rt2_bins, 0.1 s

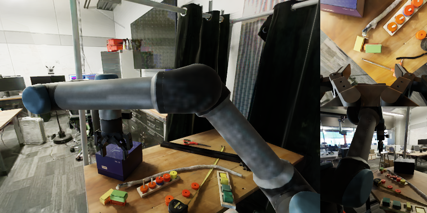R 556 189 230, 1 1 -100, -86 -51 -1, 82. Camera 54 429 552, 70 -67 -25, -70 -71 -2

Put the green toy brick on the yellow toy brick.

0 128 128 128 128 128 128 10
